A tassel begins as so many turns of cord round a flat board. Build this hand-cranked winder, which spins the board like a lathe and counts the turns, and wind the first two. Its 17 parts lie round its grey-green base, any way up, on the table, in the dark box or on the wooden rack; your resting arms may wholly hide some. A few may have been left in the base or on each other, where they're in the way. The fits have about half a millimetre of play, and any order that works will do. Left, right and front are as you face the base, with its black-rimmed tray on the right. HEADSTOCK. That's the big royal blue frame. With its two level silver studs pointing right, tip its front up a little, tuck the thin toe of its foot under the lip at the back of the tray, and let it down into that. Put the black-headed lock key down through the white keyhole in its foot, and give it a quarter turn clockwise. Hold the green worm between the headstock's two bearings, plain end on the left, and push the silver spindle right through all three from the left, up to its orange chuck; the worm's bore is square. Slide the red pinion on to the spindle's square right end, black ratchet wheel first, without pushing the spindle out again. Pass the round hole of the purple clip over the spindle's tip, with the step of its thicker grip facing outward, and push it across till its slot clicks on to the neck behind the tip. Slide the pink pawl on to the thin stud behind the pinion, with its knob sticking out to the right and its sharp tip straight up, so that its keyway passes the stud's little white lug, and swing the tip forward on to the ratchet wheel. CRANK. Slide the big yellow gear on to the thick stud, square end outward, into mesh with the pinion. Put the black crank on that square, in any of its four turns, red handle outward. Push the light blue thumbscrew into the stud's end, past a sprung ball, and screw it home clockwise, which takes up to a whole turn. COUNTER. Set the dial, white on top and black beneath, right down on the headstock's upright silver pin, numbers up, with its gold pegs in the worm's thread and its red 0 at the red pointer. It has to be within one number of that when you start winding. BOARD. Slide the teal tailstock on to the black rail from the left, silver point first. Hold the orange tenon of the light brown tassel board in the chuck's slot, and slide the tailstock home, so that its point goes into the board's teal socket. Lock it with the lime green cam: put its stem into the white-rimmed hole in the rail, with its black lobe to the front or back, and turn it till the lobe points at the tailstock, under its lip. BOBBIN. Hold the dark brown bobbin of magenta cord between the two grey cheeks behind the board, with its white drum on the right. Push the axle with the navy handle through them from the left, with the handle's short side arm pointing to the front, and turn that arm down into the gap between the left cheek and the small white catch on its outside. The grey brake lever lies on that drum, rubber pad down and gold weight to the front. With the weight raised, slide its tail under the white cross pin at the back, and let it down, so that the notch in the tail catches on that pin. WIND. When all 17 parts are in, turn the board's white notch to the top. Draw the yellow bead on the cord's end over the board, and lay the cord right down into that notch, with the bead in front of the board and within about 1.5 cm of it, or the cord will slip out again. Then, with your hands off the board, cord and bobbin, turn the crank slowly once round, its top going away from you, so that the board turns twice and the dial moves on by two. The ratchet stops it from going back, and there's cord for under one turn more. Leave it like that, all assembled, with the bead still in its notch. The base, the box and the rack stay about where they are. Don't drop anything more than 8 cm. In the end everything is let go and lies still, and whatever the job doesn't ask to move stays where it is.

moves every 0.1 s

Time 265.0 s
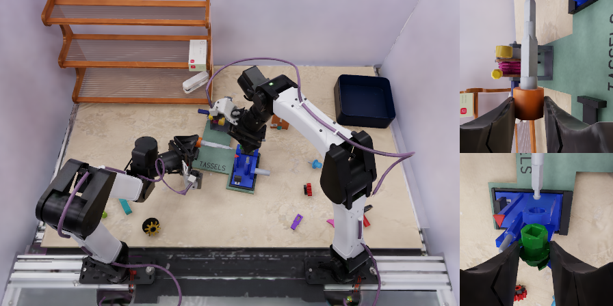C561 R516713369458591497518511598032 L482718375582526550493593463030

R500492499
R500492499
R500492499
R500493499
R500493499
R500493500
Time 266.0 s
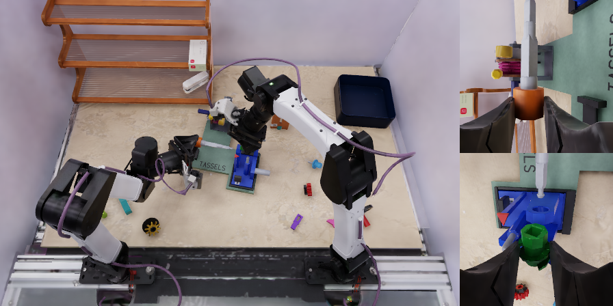C561 R516713368458591496517512598032 L482718375582526550493593463030

R499494502
R499496502
R499498502
R499499502
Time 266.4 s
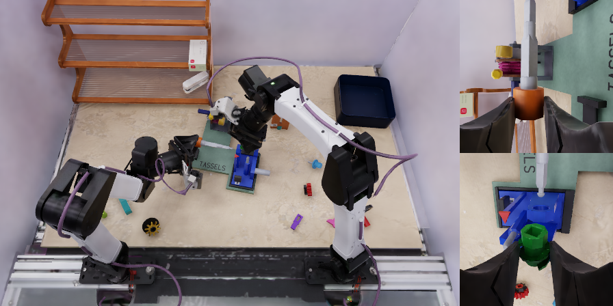C561 R516711368457590497517511598032 L482718375582526550493593463030

R499500502
R499500502
R499500502
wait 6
R500502501
R500504502
R500504502
R500503502
R500503502
R500503502
R500505502
R500507503501500500490
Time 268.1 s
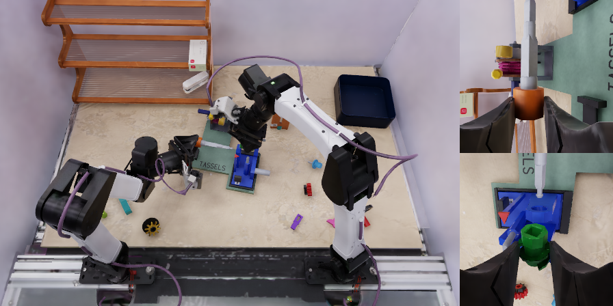C561 R515711368457590498517511598032 L482718375582526550493593463030

R500508502
R501510500
R503511498
R504510496
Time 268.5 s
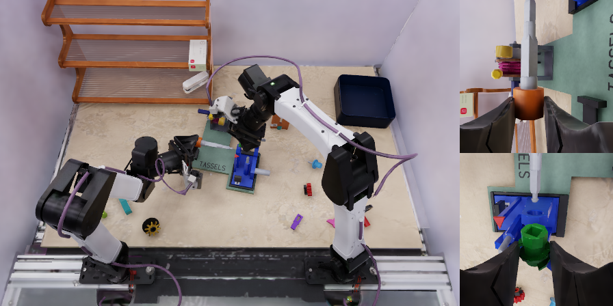C561 R515712369456590499517509598032 L482718375582526550493593463030

R504508496
R504507497
R504507496
R504507496
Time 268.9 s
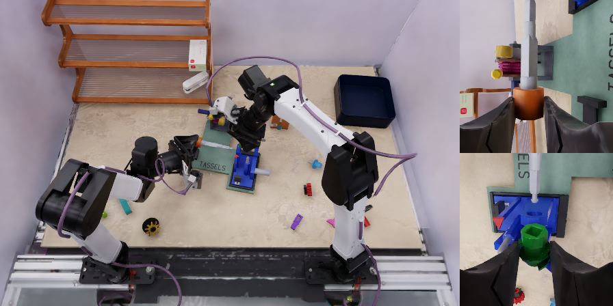C561 R515713369456590499517510598032 L482718375582526550493593463030

R504506496
R502502498
R502502499
R502502498
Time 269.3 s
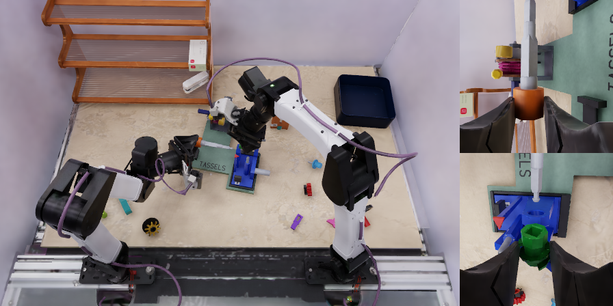C561 R515713369456590499517510598032 L482718375582526550493593463030

R502502498
R502502498
R502502499
R502502499
R502501499
R502502498
R502502498
R503502498
R504502498
R505502498
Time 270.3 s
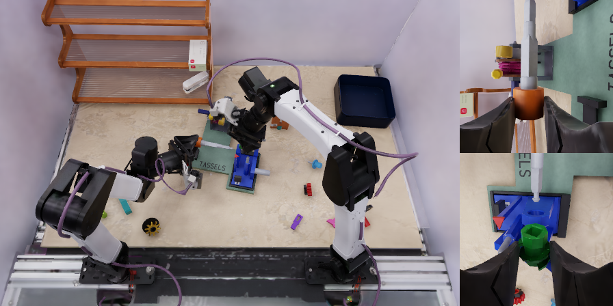C561 R515713369456590499517509598032 L482718375582526550493593463030

R506502497498500498490
R505502497
R504502497
R503502498
R503502498
R505503497498500496490
R506504496497501494490
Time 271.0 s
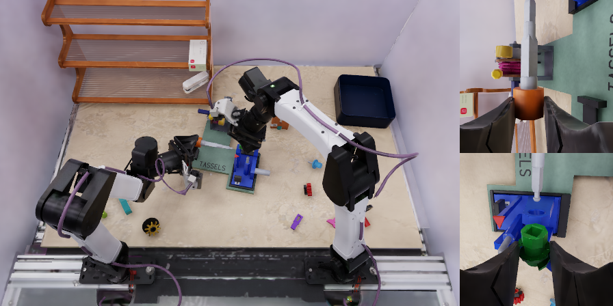C561 R515713369456590499516509598032 L482718375582526550493593463030

R506504497497501492490
R505504497497501492490
R501504501498501493490
R501504501498501492490
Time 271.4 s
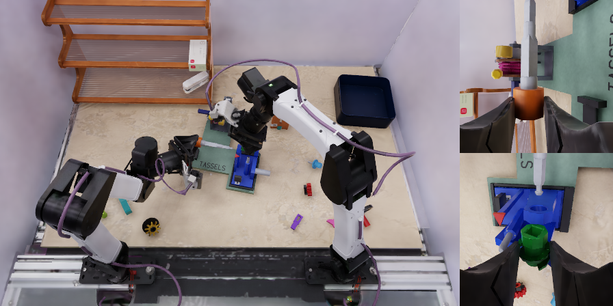C561 R517714368461592497517511598032 L482718375582526550493593463030

R501503501498501492490
R501503501498501492490
R501503501498502492490
R502502501499502492490
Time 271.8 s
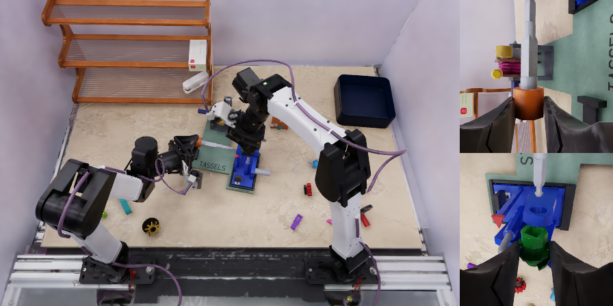C561 R517715368466594495516511598032 L482718375582526550493593463030

R502502501499502492490
R502502501499502493490
R500502502499502493490
R499502503499502494490
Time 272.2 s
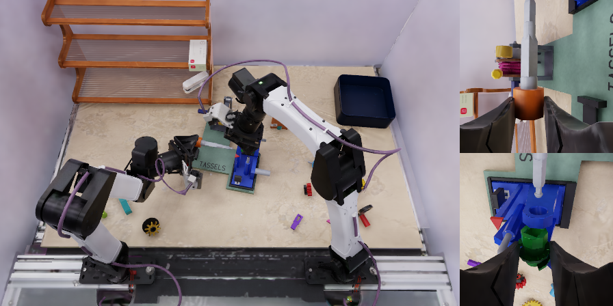C561 R517715368470595494516511598032 L482718375582526550493593463030

R499502503499502495490
R499501502500502497490
R499500502500502498490
R499499501
